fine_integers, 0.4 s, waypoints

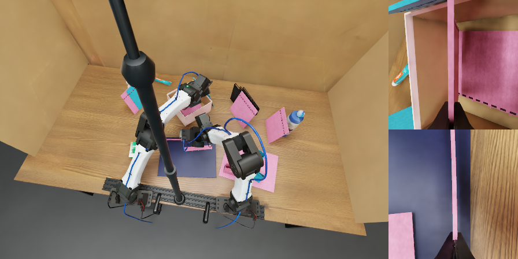R 318 0 34, 17 52 -83, 97 6 23, 3. L 533 20 132, 60 18 -78, -63 -49 -60, 5. Camera -126 -47 1003, 46 2 -89, 8 -100 1
31756,-3,3427,-18573,-21047,-7745,251,53322,2018,13247,-22849,12251,-6433,461

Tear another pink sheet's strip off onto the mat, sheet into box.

30868,-211,1996,-18764,-20897,-7297,0,53302,3088,11679,-22889,12079,-6061,0
